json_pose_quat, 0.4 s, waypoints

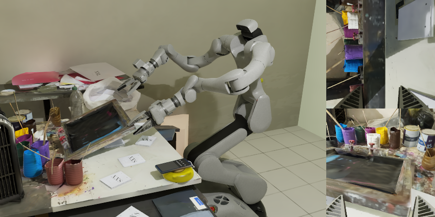R 506 -259 214, 81 23 -54, 27 -96 0, 103. L 558 120 133, 90 0 -45, -45 0 -90, 51. Base. Camera 969 1640 812, -33 -88 -34, -94 35 0
{"right": {"position": [0.506, -0.259, 0.214], "rotation": [0.065, -0.870, -0.119, -0.474], "gripper": 0.103}, "left": {"position": [0.558, 0.120, 0.133], "rotation": [0.373, -0.601, 0.601, -0.372], "gripper": 0.051}, "base": [0.000, 0.000, 0.000]}

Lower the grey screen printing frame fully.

{"right": {"rotation": [0.065, -0.869, -0.119, -0.475], "gripper": 0.104}, "left": {"position": [0.541, 0.122, 0.084], "rotation": [0.382, -0.596, 0.595, -0.380], "gripper": 0.046}, "base": [0.000, 0.000, 0.001]}
